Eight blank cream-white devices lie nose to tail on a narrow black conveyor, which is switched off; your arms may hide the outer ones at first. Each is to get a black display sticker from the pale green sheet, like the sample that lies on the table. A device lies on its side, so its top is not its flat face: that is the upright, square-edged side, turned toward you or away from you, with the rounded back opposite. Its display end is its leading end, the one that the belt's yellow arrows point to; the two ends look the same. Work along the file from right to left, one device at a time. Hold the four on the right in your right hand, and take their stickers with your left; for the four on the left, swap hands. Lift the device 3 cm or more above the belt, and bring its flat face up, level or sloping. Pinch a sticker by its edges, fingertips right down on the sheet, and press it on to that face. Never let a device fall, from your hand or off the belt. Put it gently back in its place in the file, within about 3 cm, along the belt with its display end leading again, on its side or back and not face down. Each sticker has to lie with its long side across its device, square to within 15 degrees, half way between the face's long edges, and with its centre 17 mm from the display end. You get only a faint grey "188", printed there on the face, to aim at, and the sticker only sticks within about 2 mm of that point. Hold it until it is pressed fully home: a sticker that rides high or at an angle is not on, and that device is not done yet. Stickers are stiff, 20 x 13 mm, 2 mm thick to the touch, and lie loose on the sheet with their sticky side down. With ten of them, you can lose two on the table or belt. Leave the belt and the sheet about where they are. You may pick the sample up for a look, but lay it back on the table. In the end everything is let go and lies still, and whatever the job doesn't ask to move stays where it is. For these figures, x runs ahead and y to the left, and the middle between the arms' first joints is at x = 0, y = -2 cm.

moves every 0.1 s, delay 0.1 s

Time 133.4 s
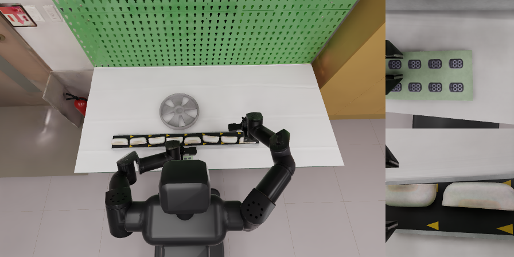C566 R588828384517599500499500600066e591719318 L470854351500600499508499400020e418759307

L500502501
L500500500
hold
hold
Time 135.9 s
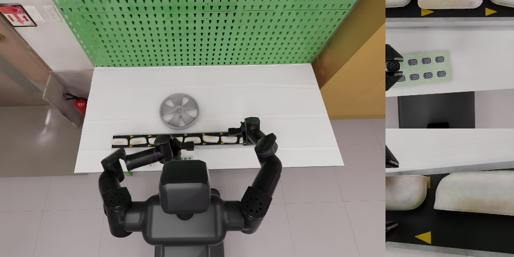C566 R591845384519598500499500600066e581733320 L477828352527596495495496400012e402751307

R497501500 L514447511501506482490
R498501500 L512452510501506484490
L508467507501504489490
L505478506501502493490
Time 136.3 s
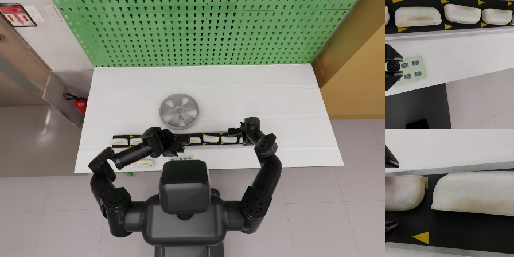C566 R590845384518598500499500600066e580733320 L482810355546588493486499401012e394747306

L504489502500501496490
L501494502
L500498500
L501498501
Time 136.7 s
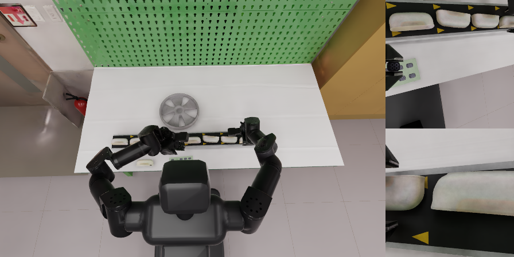C566 R590845384518598500499500600066e580733320 L482808355549587492485499401012e393747305

L502497501
L501497501
L501498501
hold
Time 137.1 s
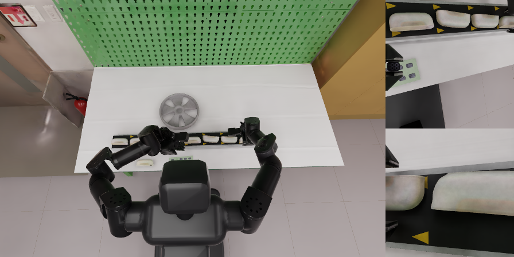C566 R590845384518598500499500600066e580733320 L482808355549587492485499401012e393747305

hold
hold
R500500500500499500460
R500500500500499500460
R501500500500500499460
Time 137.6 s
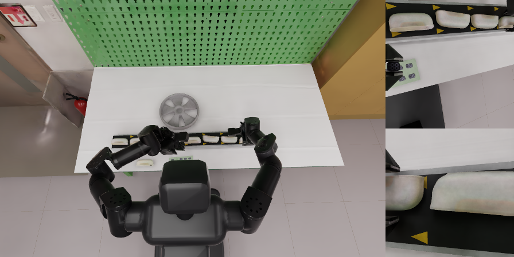C566 R590845384518598500499500600038e580733320 L482808355549587492485500401012e393747305

R501500500500500499463
R500500500500500500463
R500500500500500500463
R500495500
